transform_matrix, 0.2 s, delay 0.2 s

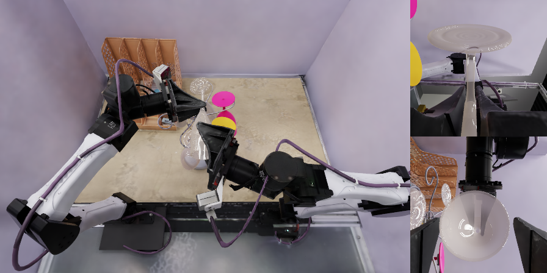R 112 18 439, 43 90 -3, 1 2 100, 88. L 215 20 436, 27 -96 -1, 4 0 100, 11. Camera -112 11 856, 48 -1 -87, -1 -100 0
right matrix: -0.902 0.012 0.432 0.112 0.432 0.024 0.902 0.018 0.001 1.000 -0.027 0.439; gripper: 0.088
left matrix: 0.961 0.043 0.274 0.215 0.274 -0.003 -0.962 0.020 -0.041 0.999 -0.014 0.436; gripper: 0.011

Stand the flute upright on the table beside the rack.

right gripper: 0.047
left matrix: 0.961 0.043 0.274 0.214 0.274 -0.002 -0.962 0.020 -0.040 0.999 -0.014 0.437; gripper: 0.000
